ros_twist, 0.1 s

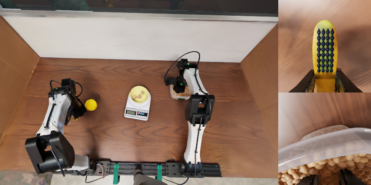R 471 -256 49, -4 -2 -100, 94 -35 -3, 19. L 277 323 122, 0 2 -100, 74 67 1, 20. Camera 26 12 890, 45 -1 -89, 2 -100 2

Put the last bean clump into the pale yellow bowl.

right_twist: {linear: {x: 0.020, y: 0.021, z: 0.040}, angular: {x: 0.18, y: -0.07, z: 0.08}}
right_gripper: {position: 0.014}
left_twist: {linear: {x: 0.000, y: 0.000, z: 0.000}, angular: {x: 0.00, y: 0.00, z: 0.00}}
left_gripper: {position: 0.000}
